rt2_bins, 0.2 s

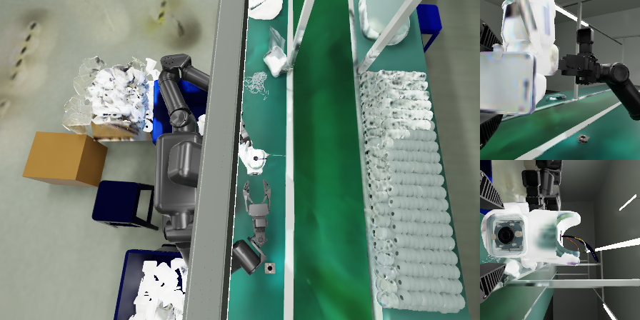R 300 -45 765, 0 100 7, 100 0 -1, 61. L 281 118 727, 39 -92 -8, -5 6 -100, 64. Camera 221 -245 1792, 2 28 -96, 100 -6 0

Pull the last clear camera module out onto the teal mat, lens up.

0 128 134 129 128 121 128 86 128 128 128 128 128 128 193
